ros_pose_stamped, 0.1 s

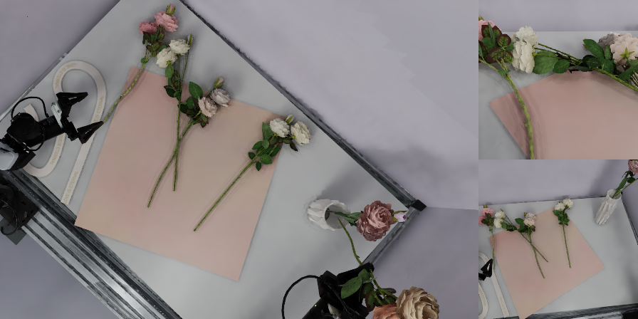R 515 -401 487, 93 6 37, -14 98 17, 2. L 366 355 110, 91 -34 -24, -32 -94 12, 95. Camera 460 -122 1350, 6 5 -100, 66 -75 0
right_pose: {position: {x: 0.5149, y: -0.4012, z: 0.4871}, orientation: {x: 0.033, y: 0.559, z: 0.106, w: 0.821}}
right_gripper: {position: 0.0021}
left_pose: {position: {x: 0.3661, y: 0.3548, z: 0.1095}, orientation: {x: 0.782, y: -0.091, z: 0.599, w: 0.147}}
left_gripper: {position: 0.0950}

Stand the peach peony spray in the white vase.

right_pose: {position: {x: 0.5311, y: -0.3919, z: 0.4338}, orientation: {x: 0.029, y: 0.571, z: 0.113, w: 0.812}}
right_gripper: {position: 0.0000}
left_pose: {position: {x: 0.3661, y: 0.3548, z: 0.1096}, orientation: {x: 0.781, y: -0.091, z: 0.600, w: 0.147}}
